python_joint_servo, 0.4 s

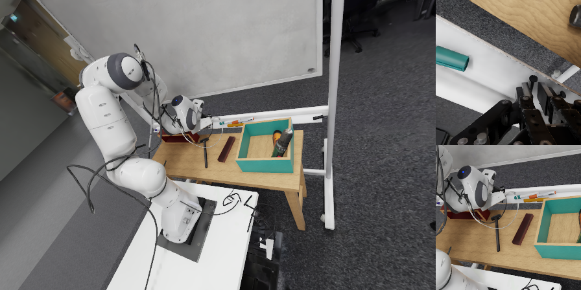R joints -3 24 8 -145 -8 193 -19, 530 74 12, 37 10 -92, -49 87 -10, 16. Camera -149 -564 700, 51 51 -69, 30 -86 -41
arm.servo_j([-0.050, 0.424, 0.137, -2.538, -0.138, 3.364, -0.334])
arm.gripper.move(0.016)

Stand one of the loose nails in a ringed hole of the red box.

arm.servo_j([-0.048, 0.435, 0.134, -2.532, -0.138, 3.370, -0.337])
arm.gripper.move(0.015)
